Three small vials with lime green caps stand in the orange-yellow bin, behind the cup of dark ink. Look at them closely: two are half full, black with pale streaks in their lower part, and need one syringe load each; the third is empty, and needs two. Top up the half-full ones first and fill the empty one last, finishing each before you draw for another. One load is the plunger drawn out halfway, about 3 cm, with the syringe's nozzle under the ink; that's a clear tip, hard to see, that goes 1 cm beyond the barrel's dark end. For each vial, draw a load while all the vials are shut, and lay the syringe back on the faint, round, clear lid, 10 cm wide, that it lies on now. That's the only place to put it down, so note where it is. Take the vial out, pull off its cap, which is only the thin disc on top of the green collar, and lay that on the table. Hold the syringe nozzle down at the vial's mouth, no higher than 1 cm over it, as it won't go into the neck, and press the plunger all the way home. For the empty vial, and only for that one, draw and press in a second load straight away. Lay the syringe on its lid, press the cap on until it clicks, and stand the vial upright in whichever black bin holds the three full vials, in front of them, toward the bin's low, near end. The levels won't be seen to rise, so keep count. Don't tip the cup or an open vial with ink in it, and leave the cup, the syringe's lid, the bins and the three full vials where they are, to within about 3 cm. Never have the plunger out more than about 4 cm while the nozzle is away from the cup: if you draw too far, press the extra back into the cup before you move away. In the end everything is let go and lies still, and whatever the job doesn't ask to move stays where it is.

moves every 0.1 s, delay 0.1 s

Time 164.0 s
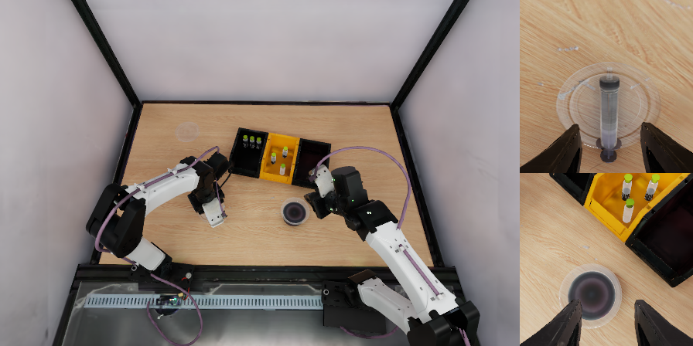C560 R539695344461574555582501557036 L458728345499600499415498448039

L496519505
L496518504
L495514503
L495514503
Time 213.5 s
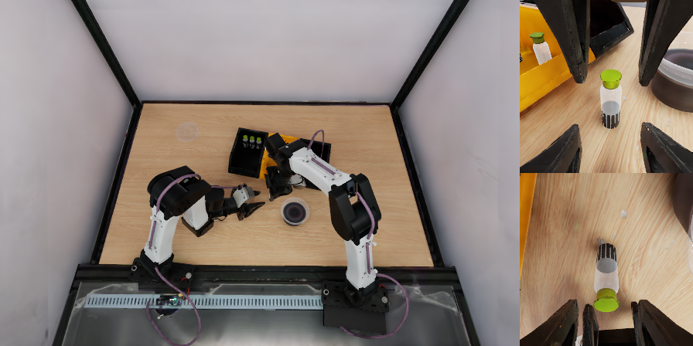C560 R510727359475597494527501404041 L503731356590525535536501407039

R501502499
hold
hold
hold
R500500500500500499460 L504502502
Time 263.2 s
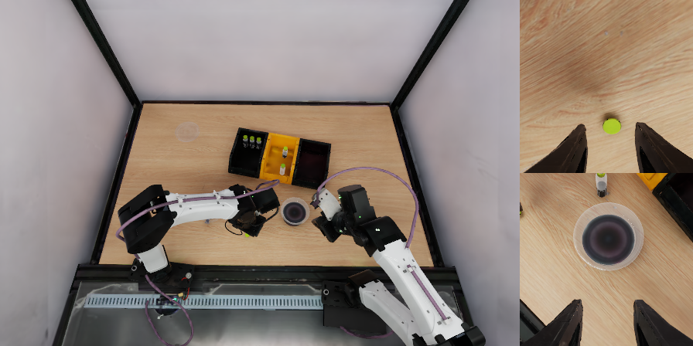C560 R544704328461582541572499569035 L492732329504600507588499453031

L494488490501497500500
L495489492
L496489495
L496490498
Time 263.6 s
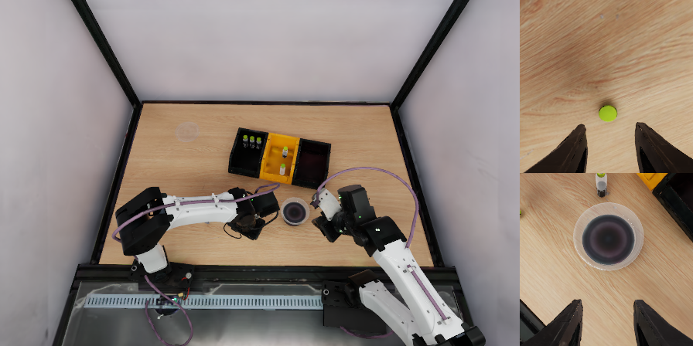C560 R544704328461582541572499569035 L492731326504600507588500453031

L496490499
L496490500
L496490499
L497491500
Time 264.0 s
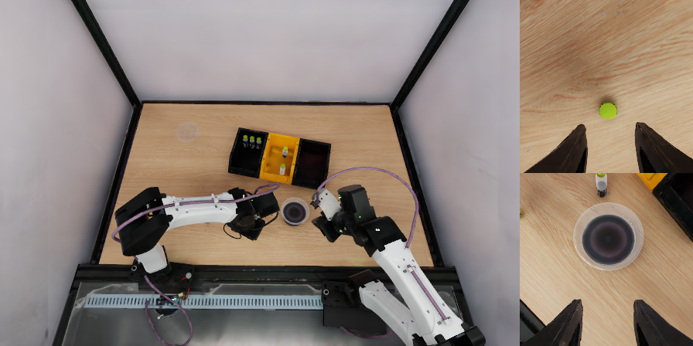C560 R544704328461582541572499569035 L491731326504600507589499454031

L497495500
L498499500
hold
hold
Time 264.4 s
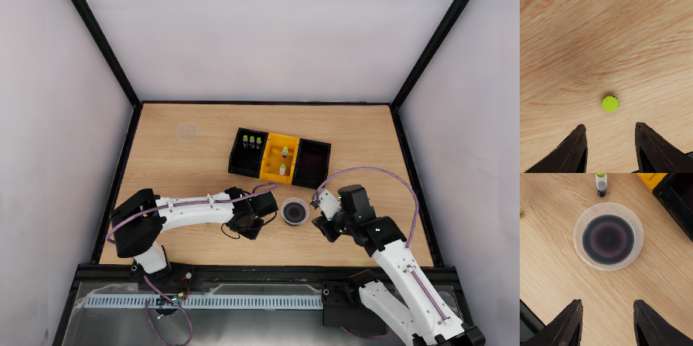C560 R544704328461582541572499569035 L490729326504600508589500455031

hold
hold
L500510500
L500517500
L501517500
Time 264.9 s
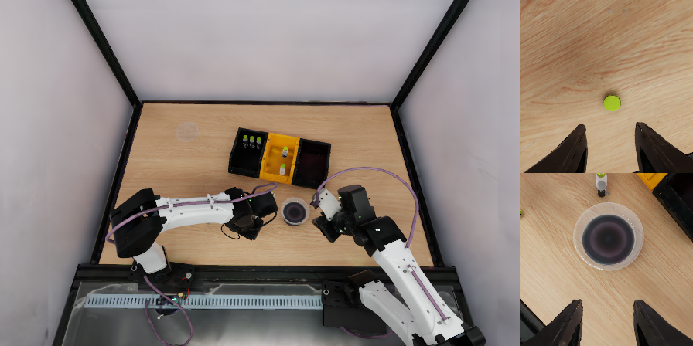C560 R544704328461582541572499569035 L489730325503600508589501455031

L505517502
L508517503
L506520503
L505519502
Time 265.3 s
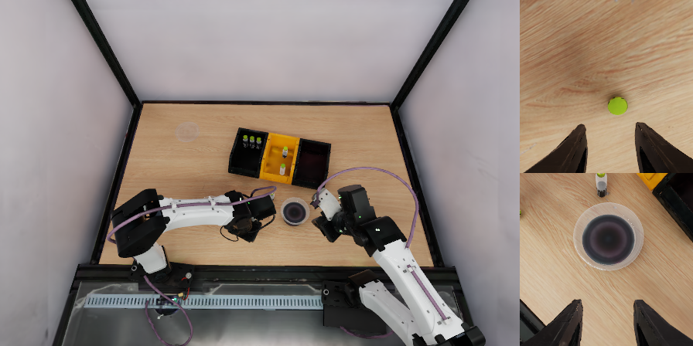C560 R544704328461582541572499569035 L489733325503600508589501455031

L506516502
L506514503
L506515503
L505516502
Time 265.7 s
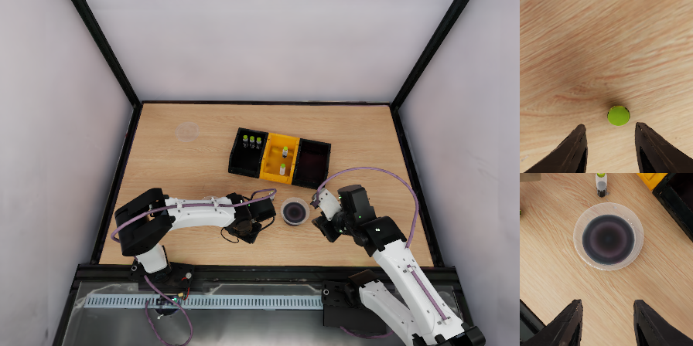C560 R544704328461582541572499569035 L489737325503600508589501455031

L504513502
L504510502
L505507502
L504506502
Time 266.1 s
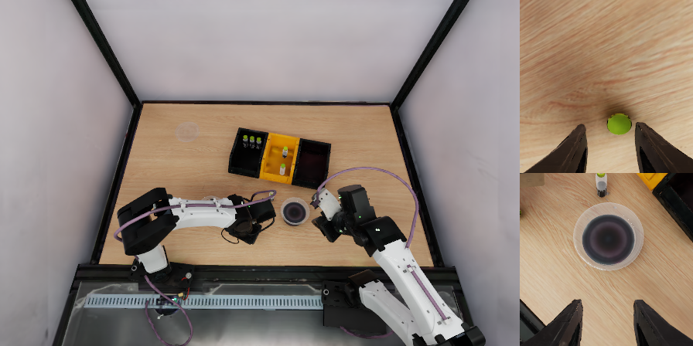C560 R544704328461582541572499569035 L489739325504600508589500455031

L503506501
L503506501
L503506501
L502504501
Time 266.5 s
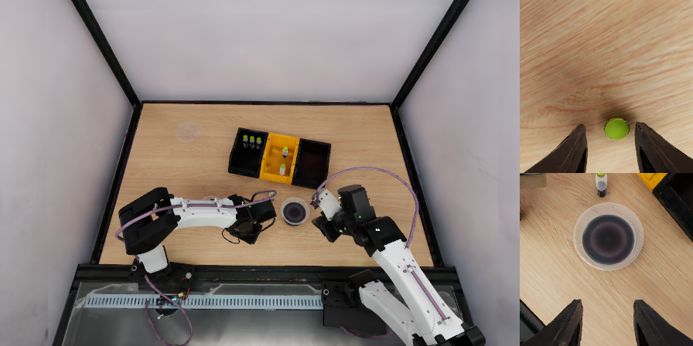C560 R544704328461582541572499569035 L490739326504600508589500455031

L501502501
hold
hold
hold
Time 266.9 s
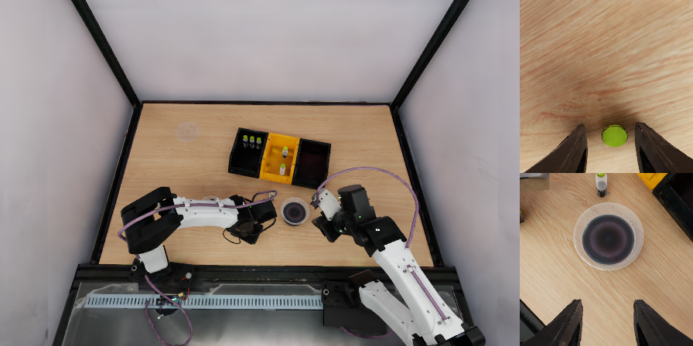C560 R544704328461582541572499569035 L490740326504600508589500455031

hold
L499499500499501501469
L499499500499501501469
L499499500499500501484
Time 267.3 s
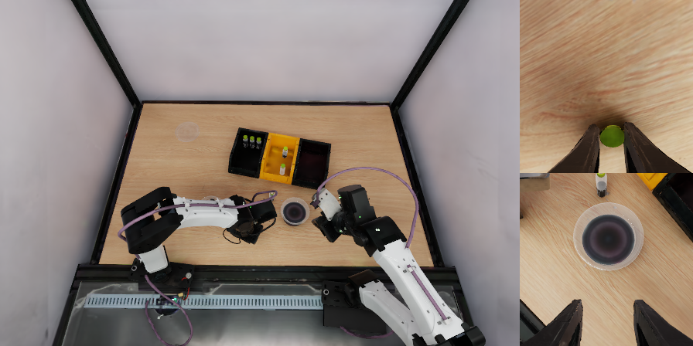C560 R544704328461582541572499569035 L490740326504600508589500455015

L501499499499501500486
L501499499500501500486
L501499500500501500486
L501485500
L501471500
L502452501
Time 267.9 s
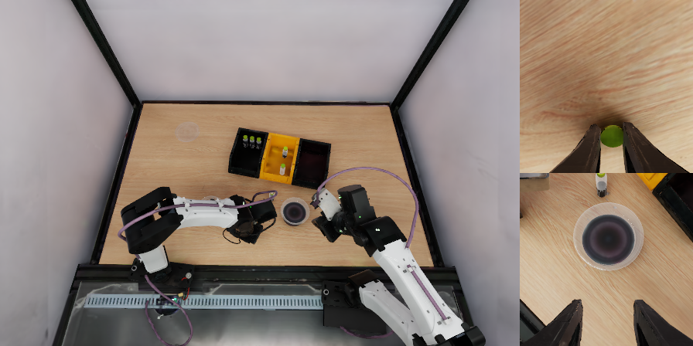C560 R544704328461582541572499569035 L490740326503600508589501455015

L503436502
L507433510
L508439517
L510461527
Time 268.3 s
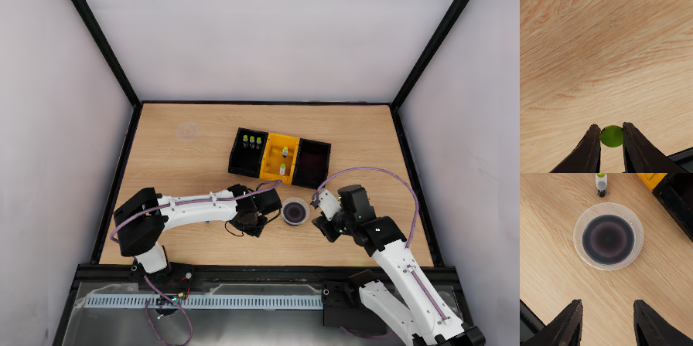C560 R544704328461582541572499569035 L496721329507599510589498454015

L510481534498499503490
L506498527497500505490
L508503527497500504490
L514499529
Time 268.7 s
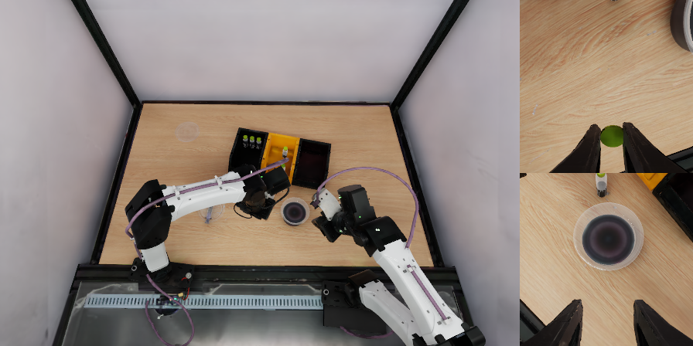C560 R544704328461582541572499569035 L499718339503600509589501455015

L515494527
L518495531
L515496529
L515496528
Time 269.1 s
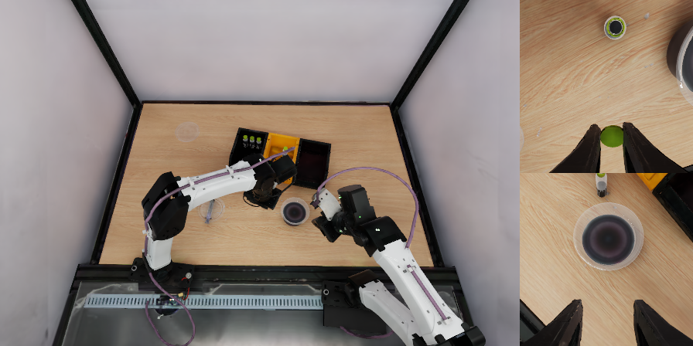C560 R544704328461582541572499569035 L505717347504600509589501455015

L512499525
L508500519
L507500516
L506500514
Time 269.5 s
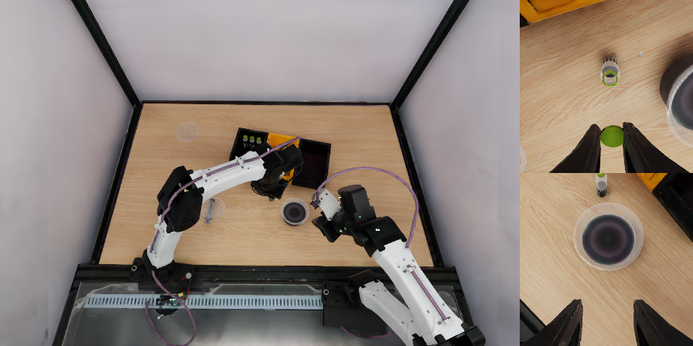C560 R544704328461582541572499569035 L510718355503600509589501454015

L504499511
L502501509
L502503507
L501504506
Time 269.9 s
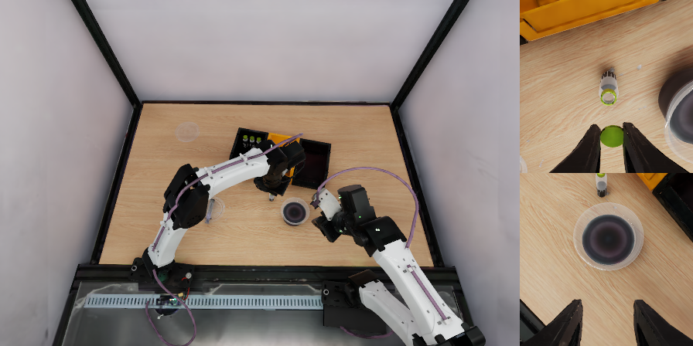C560 R544704328461582541572499569035 L511719358503600508589501454015

L502505506
L503504507
L502502506
L502501505
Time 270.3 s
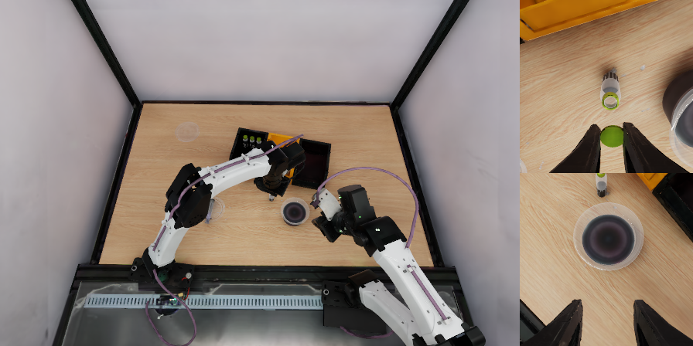C560 R544704328461582541572499569035 L511721358501600507589502454015

L502499505
L502499505
L502499505
L502499505
L502499505
L502499503
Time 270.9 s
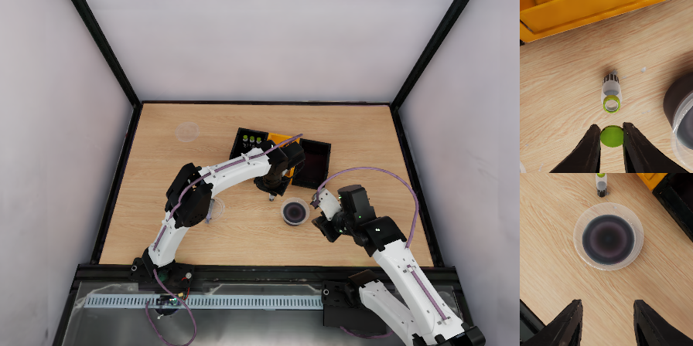C560 R544704328461582541572499569035 L511722358502600507589501454015

L502499501
hold
hold
hold
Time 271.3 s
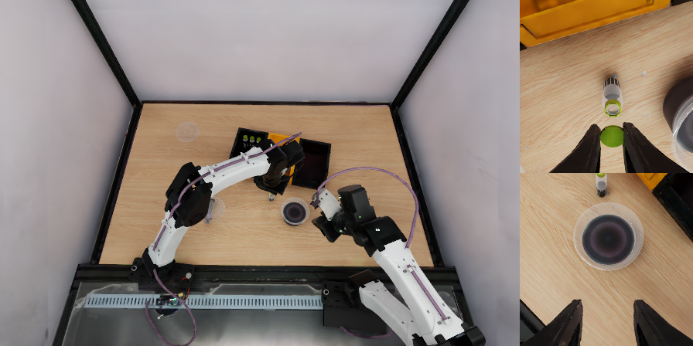C560 R544704328461582541572499569035 L511722359503600507589501455015

hold
L500502501
L501505501501500499490
L501508502
L500509501
L497511499
L496513498
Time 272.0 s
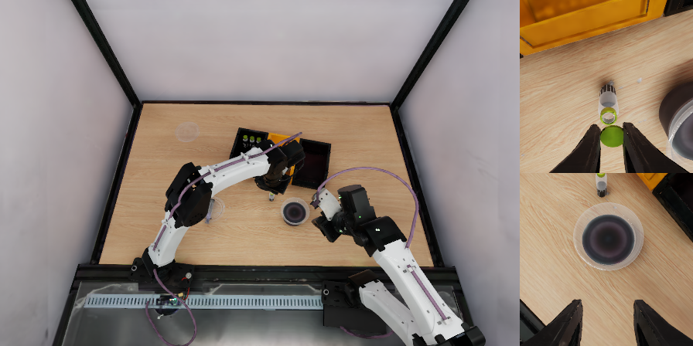C560 R544704328461582541572499569035 L512722360505599509589499455015

L495512498
L495510498
L495508498
L495508498
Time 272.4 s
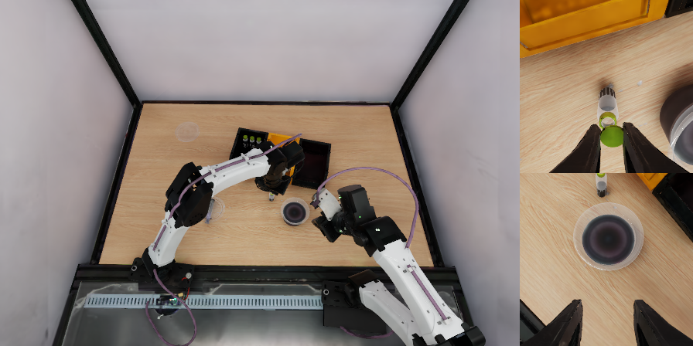C560 R544704328461582541572499569035 L513723360506599509589499455015

L494507497
L494507497
L495506498
L497504499
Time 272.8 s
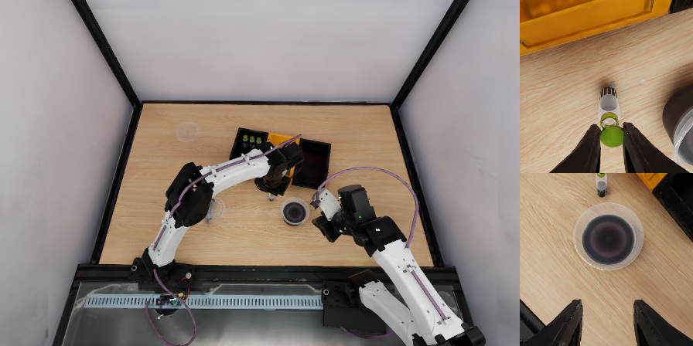C560 R544704328461582541572499569035 L512725360504600508589500455015

L498501500
hold
hold
hold
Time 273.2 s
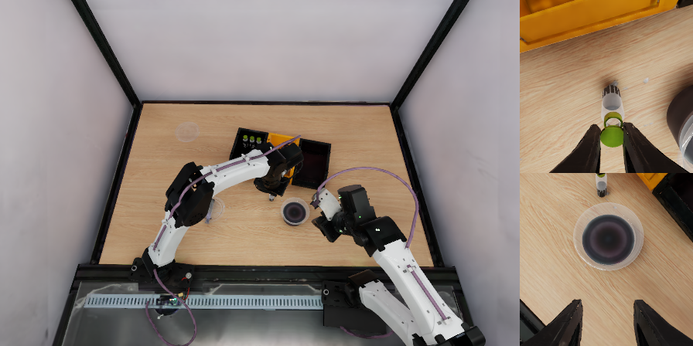C560 R544704328461582541572499569035 L511725360504600508589500455015

hold
L501500500
L502499501
L502500501
L502499501
L502499501
L502498501
L502498501
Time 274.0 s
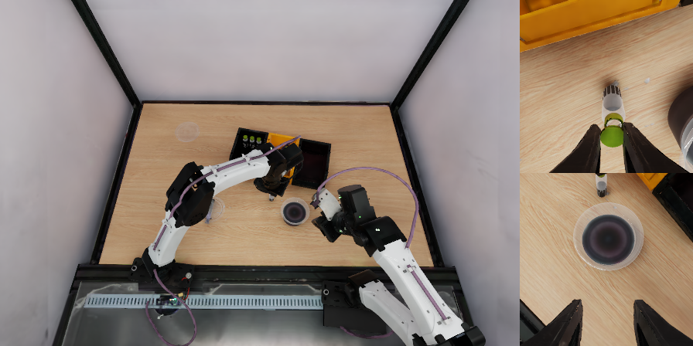C560 R544704328461582541572499569035 L511726360504600508589500455015

L502498501
L502498501
L502498501
L502497501
L502497501
L501497500
L501499500
hold
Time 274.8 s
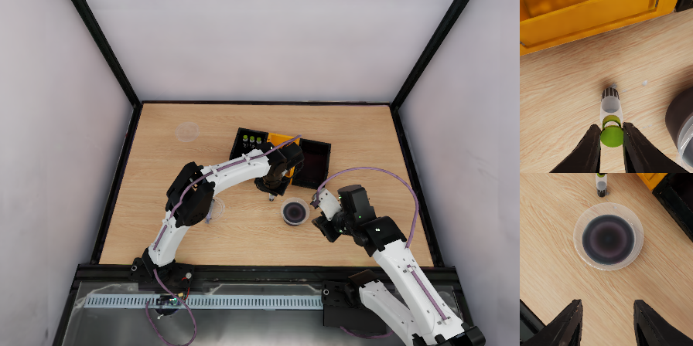C560 R544704328461582541572499569035 L512725360504600508589500455015

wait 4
L500501499
L500503499
L499504499
L499506498499500501490
L498508498
L498510498498500502490
L498509498
L498507498
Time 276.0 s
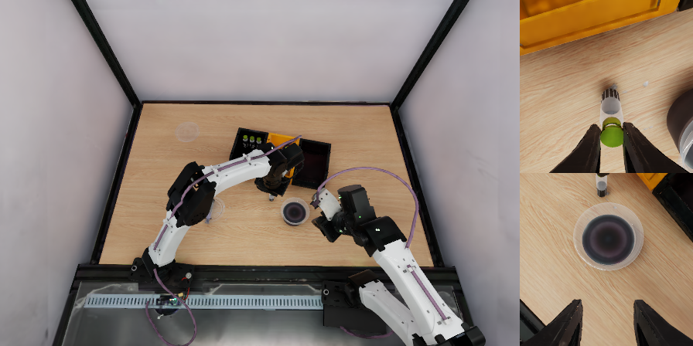C560 R544704328461582541572499569035 L512727360503600508589500455015

L498505499
L498505499
L498505499
L498505498
L498505499
L498505499
L498505499
L498504499
L498504499
L498504499
L498504499
L497507497499500503490
L495509496497501504490
L493514495496500505490
L491518493495500507490
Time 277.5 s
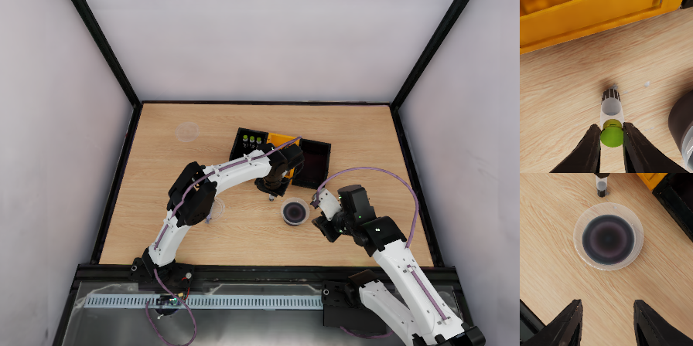C560 R544704328461582541572499569035 L512727360503600507589501455015

L490522492494500507490
L487528490493500509490
L484535487491500511490
L482541485490500513490
L482541485490500513490
L482541485490500513490
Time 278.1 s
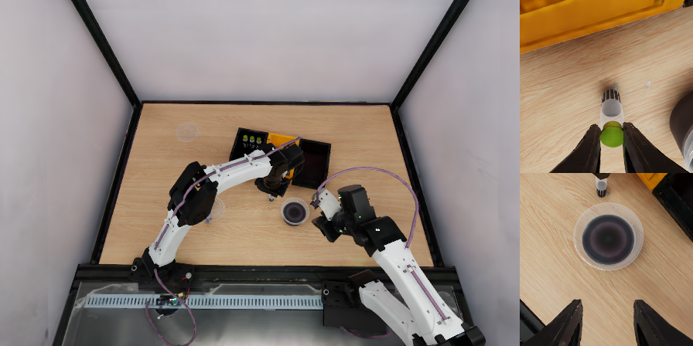C560 R544704328461582541572499569035 L512728360502600507589501455015

L486531488493500509490
L490521492495500506490
L494513495497500504490
L497505498499500502490
L497503498500500501490
L499498500501500500490
L498499499
L498499499
L498499499
L498499499
L498499499
L498499499
L498499499
L499499499
L498499499
L498499499
L498499499
L498499499
L498499499
L498486499
L498473499
L499455499
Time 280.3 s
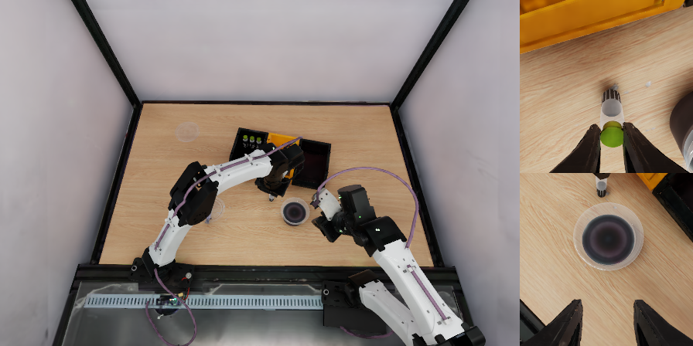C560 R544704328461582541572499569035 L512727360502600506589501455015

L500438500502501499490
L498426506505502496490
L491423509506502495490
L480439518505502497490
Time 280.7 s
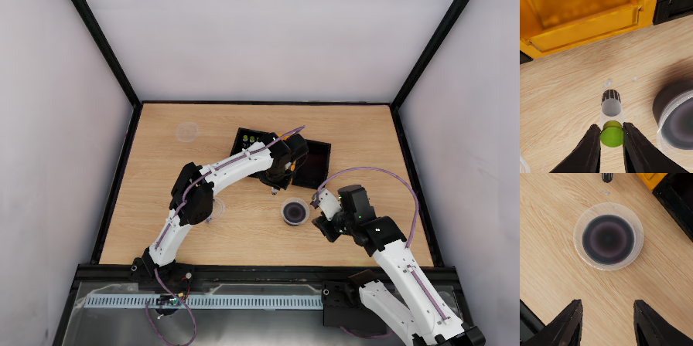C560 R544704328461582541572499569035 L514713362505600508588500453015

L473449528504502497490
L472461531504502498490
L473471533505503497490
L476479534506504497490
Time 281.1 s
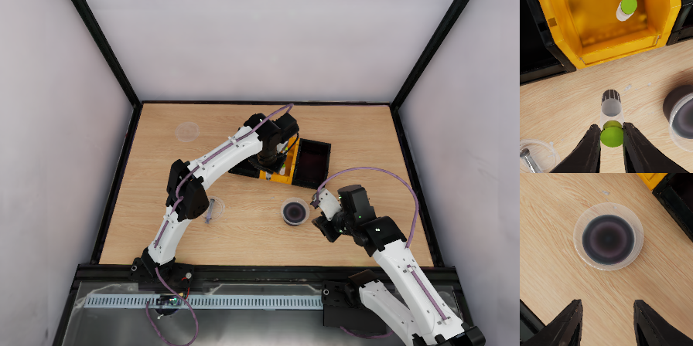C560 R544704328461582541572499569035 L507704371506599511589499454015

L479484533506505497490
L479484537506504497490
L481484540506504496490
L484482541507504496490
